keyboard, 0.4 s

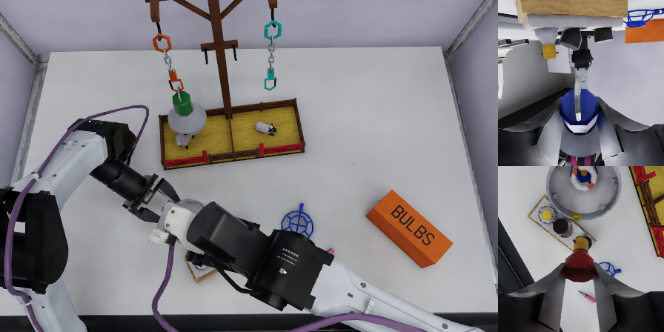R -53 684 134, -47 81 35, 33 -21 92, 32. L -160 772 199, 71 58 -41, 53 -5 85, 36. Camera 899, -2 93 37, 100 2 0

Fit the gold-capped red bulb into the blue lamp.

R> a18 f15 w10 j1 x32 L> x36
